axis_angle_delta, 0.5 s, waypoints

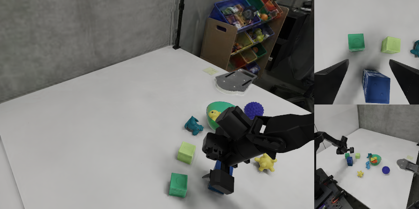R 461 135 136, 47 20 -86, 55 -83 11, 80. Camera 299 490 675, 57 -51 -65, -65 -76 2

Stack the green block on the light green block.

position: 3.3 5.5 -7.4; rotation: 0.44 0.58 0.69 10.2; gripper: 7.9
